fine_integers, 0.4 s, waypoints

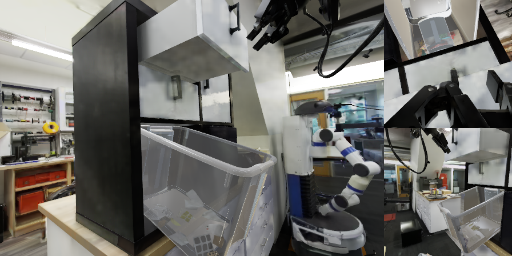R 493 20 592, 74 14 -66, 9 95 30, 41. Camera 376 521 337, 57 -82 4, -82 -57 -5
49321,2045,59234,2674,22957,3093,4070

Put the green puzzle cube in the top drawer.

52249,3167,41789,5523,25695,6215,3979
